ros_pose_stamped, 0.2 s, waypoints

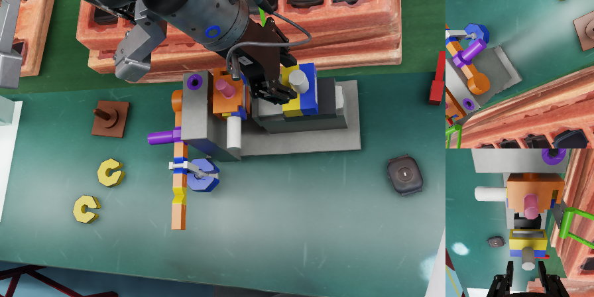R 350 -85 202, -1 -26 -97, 100 4 -2, 35. L 453 126 190, 0 -39 -92, 46 82 -34, 31. Camera 149 -197 696, 21 34 -92, 8 -94 -34
right_pose: {position: {x: 0.3504, y: -0.0851, z: 0.2021}, orientation: {x: 0.686, y: 0.715, z: -0.096, w: 0.089}}
right_gripper: {position: 0.0349}
left_pose: {position: {x: 0.4525, y: 0.1263, z: 0.1899}, orientation: {x: 0.230, y: 0.953, z: -0.192, w: 0.048}}
left_gripper: {position: 0.0308}

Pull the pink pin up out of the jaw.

right_pose: {position: {x: 0.3342, y: -0.0778, z: 0.2227}, orientation: {x: 0.738, y: 0.670, z: -0.077, w: -0.002}}
right_gripper: {position: 0.0357}
left_pose: {position: {x: 0.4439, y: 0.1221, z: 0.1914}, orientation: {x: 0.157, y: 0.966, z: -0.202, w: 0.038}}
left_gripper: {position: 0.0304}
